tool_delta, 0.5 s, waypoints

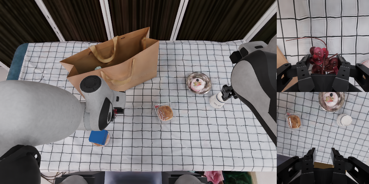R 326 549 209, -2 100 -5, 98 3 21, 34. L -119 815 226, 9 100 0, -6 0 -100, 54. Camera 860, 0 93 37, 100 0 0

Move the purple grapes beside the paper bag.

R500500500500500500499 L499502504500500500460
